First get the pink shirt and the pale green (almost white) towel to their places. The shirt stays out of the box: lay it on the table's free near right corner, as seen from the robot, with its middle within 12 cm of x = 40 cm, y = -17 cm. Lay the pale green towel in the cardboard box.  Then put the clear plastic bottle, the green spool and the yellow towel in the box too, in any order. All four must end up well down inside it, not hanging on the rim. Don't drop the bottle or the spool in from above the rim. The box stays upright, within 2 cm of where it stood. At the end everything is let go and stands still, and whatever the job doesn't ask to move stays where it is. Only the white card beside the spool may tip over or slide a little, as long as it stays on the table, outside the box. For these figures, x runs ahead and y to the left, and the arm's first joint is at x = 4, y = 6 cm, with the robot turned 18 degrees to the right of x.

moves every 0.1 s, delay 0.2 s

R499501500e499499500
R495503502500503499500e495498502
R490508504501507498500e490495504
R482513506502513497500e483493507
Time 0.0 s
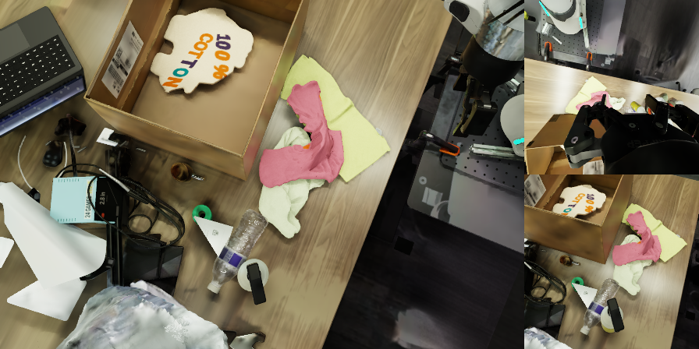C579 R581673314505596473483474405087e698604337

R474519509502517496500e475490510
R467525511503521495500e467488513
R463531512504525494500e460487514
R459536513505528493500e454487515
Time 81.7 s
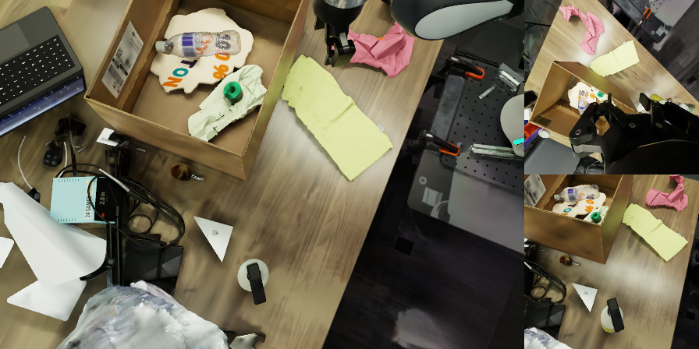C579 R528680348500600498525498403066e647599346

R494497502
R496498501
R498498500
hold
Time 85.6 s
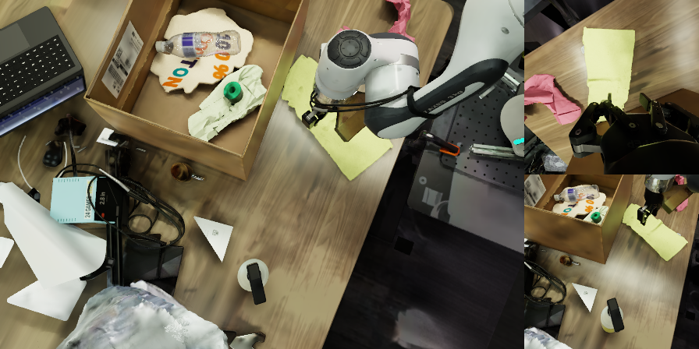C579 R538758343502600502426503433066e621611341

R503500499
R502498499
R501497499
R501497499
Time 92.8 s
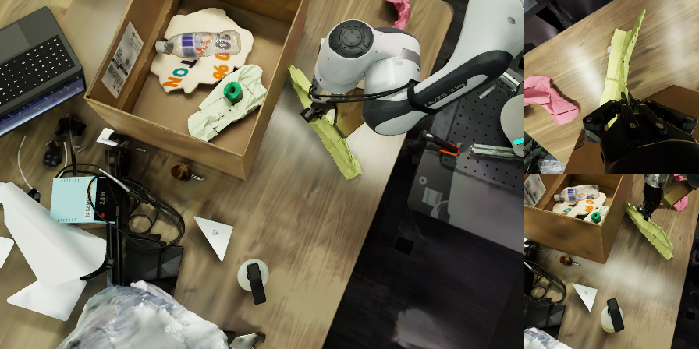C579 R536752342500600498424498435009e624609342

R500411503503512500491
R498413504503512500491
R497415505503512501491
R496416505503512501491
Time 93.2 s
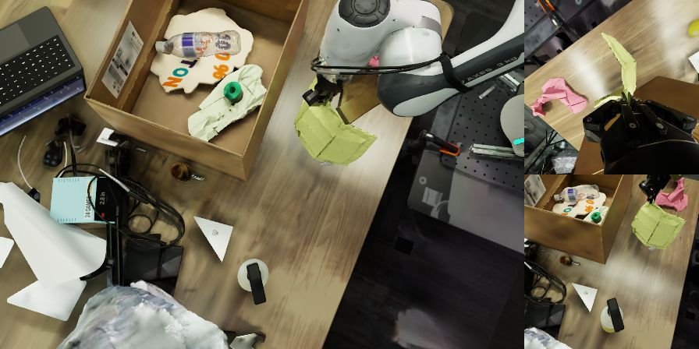C579 R535728342499600497418498443009e639602344

R496416506503513500491
R495416506503513500491
R494416506504513500491
R494417506504513500491
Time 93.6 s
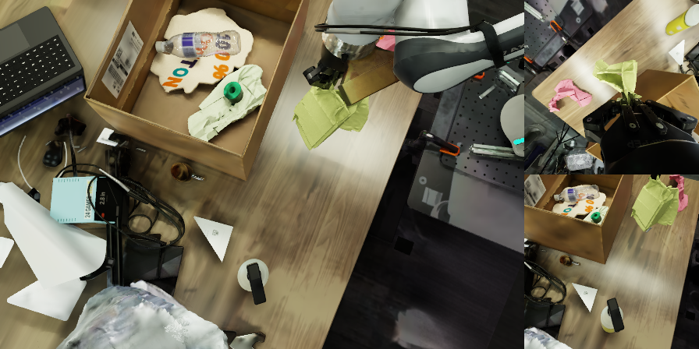C579 R533704342497600497413496452009e649599345

R490418507504513500491
R486419507504514500491
R473425509504515501491
R461431511504515503491
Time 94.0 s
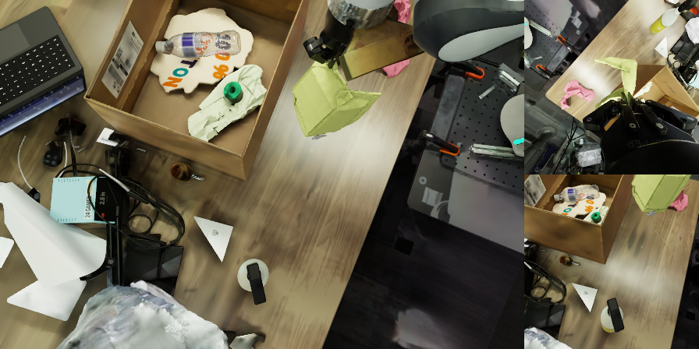C579 R531681342496600497408495461009e653598346

R451450513504513505491
R445468514504512506491
R444481515503511506491
R457489513503508504491
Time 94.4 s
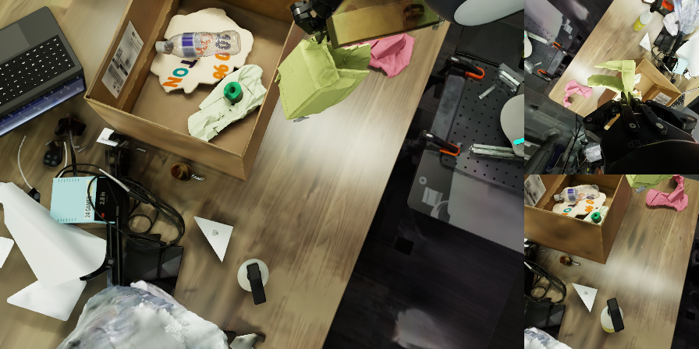C579 R522661343490599497405489471009e649599345

R455492513503508506491
R451492512502508507491
R446492512502508509491
R456493510501507507491
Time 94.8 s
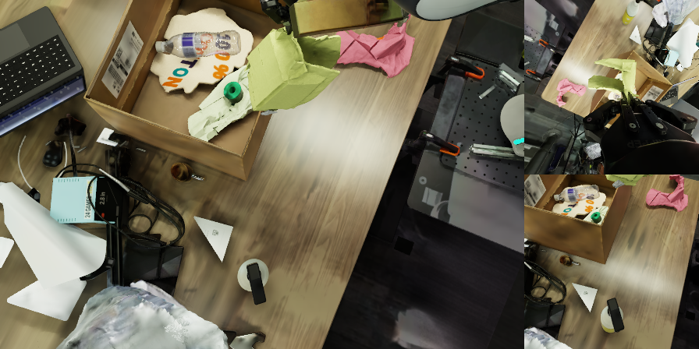C579 R510660345485599499404485476009e640601344

R454494510501507507491
R451493509500507508491
R445492509500508509491
R455493507500507508491
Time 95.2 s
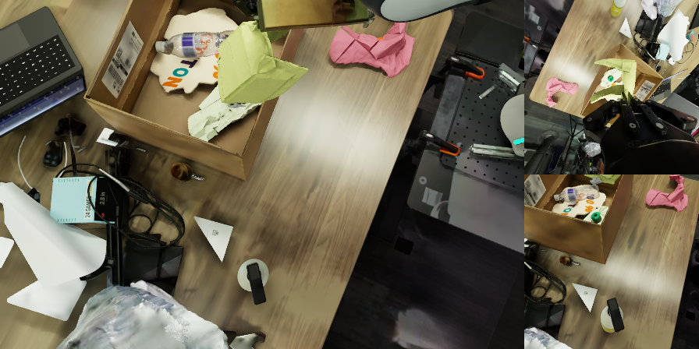C579 R499660347479598500404480479009e633604344

R453494507499507508491
R450493507499507508491
R447492508499507509491
R455492508499506508491
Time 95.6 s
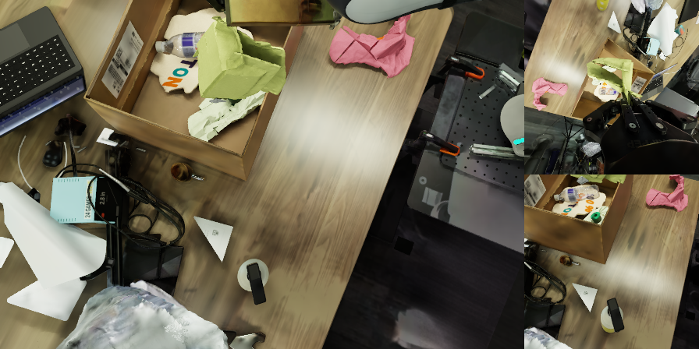C579 R487660349473596501405473483009e625608344

R458493506499506507491
R462493505499506507491
R465491504499506506491
R468491504500505506491
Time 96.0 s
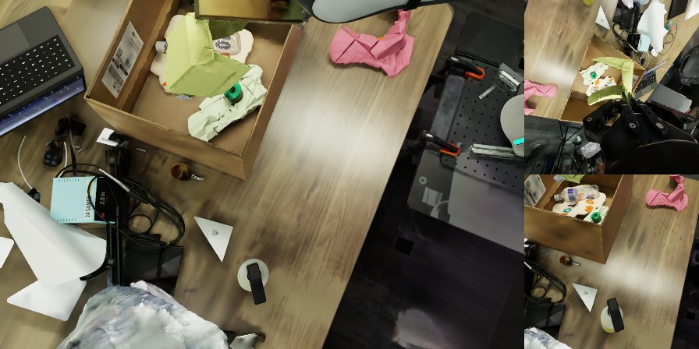C579 R477660350468595500406468486009e619612344

R472491503500505505491
R476492503500504505491
R479492502499504505491
R480492502499504504491
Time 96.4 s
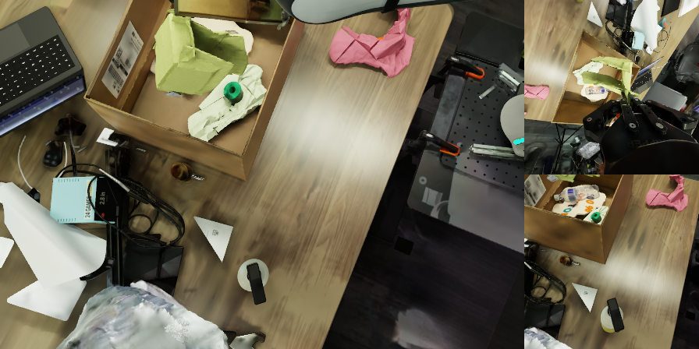C579 R470660351465594501407465488009e613617344

R481492503499504504491
R481492502500504504491
R485492501500504503491
R488492500500504503491
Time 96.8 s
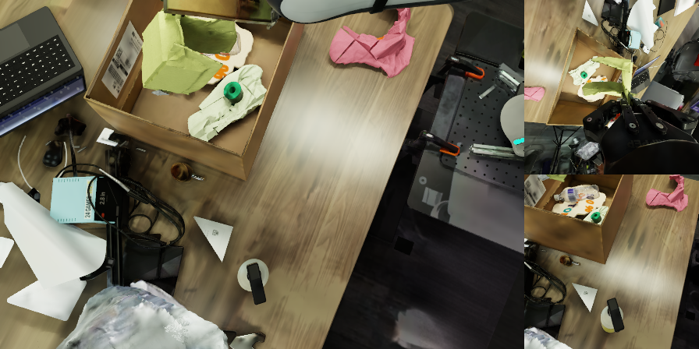C579 R466660352462593501408463489009e610619344

R491492500500504503491
R494492501500504502491
R494492501500503502491
R494492501500503502491
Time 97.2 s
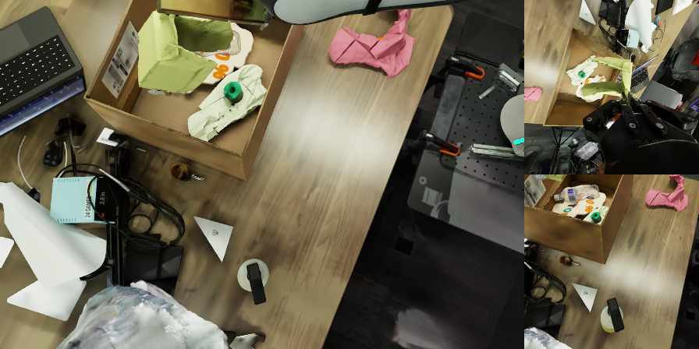C579 R464660352461592501408462489009e608621344

R495494500500503502491
R497497500
R498499499
hold
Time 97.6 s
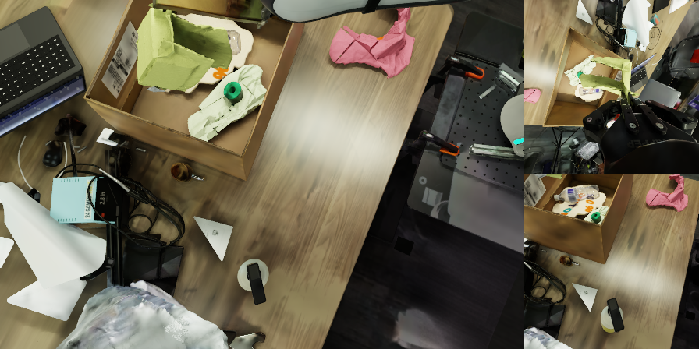C579 R463658352460592501409460492009e608621344

hold
hold
hold
hold
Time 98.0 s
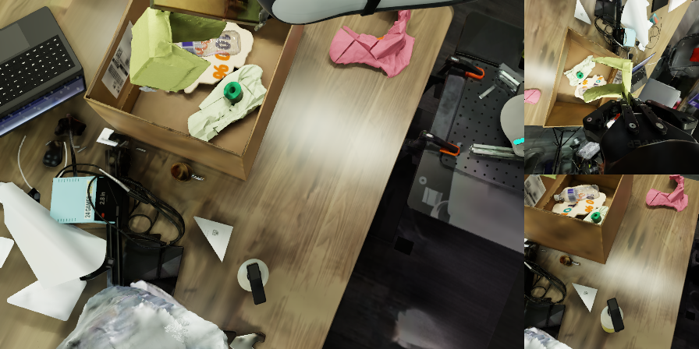C579 R462658352460591502409460492009e608622344

hold
hold
hold
hold
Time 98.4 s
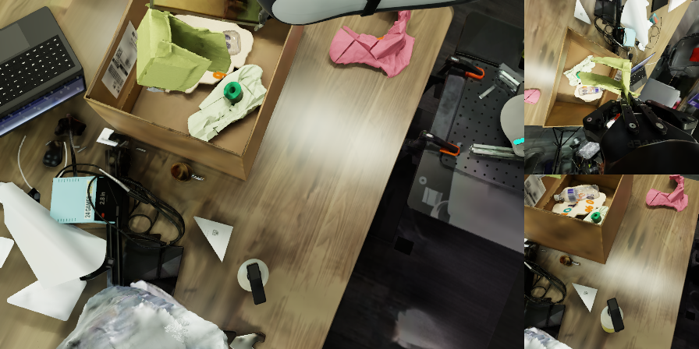C579 R462658352459591502409460493009e608622344

hold
hold
hold
hold
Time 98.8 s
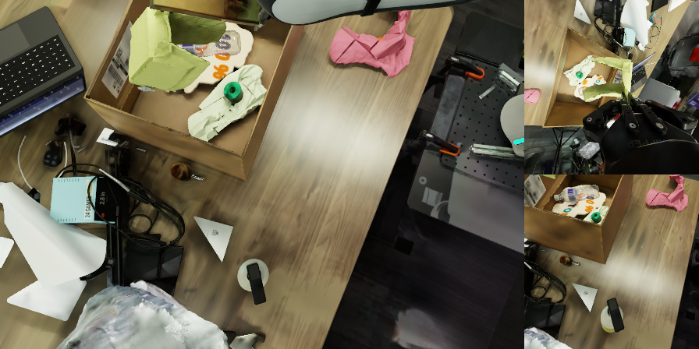C579 R462658352459591502409460493009e608622344

hold
hold
hold
hold
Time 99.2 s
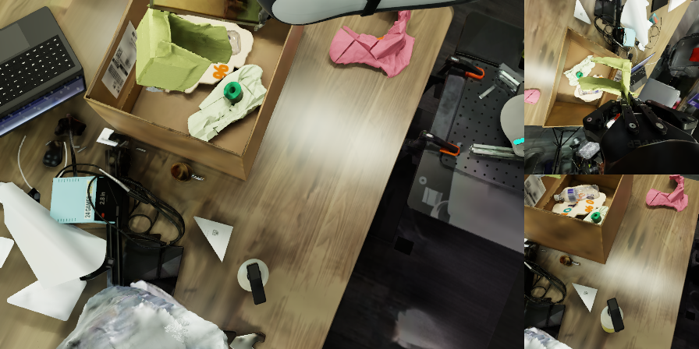C579 R462658352459591502409460493009e608622344

hold
hold
hold
hold
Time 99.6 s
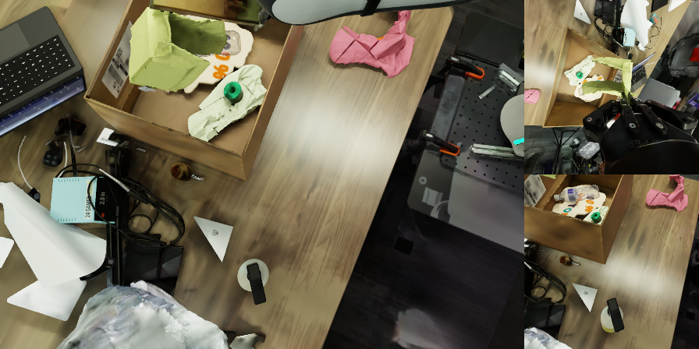C579 R462658352459591502409460493009e608622344

hold
hold
hold
hold
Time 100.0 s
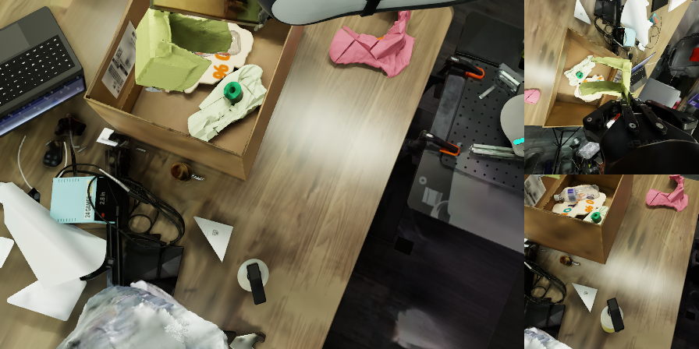C579 R462658352459591502409460493009e608622344

hold
hold
hold
hold
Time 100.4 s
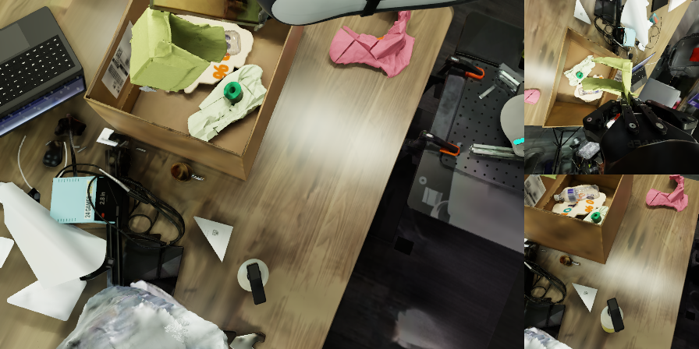C579 R462658352459591502409460493009e608622344

hold
hold
hold
hold
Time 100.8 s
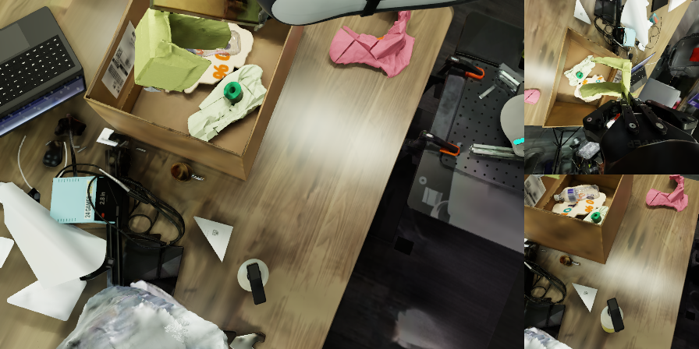C579 R462658352459591502409460493009e608622344

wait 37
R497510500499501499491e495505500
R489538499497505496491e485517500
R480579499495511493491e470534501
R472624498493518489491e456556501
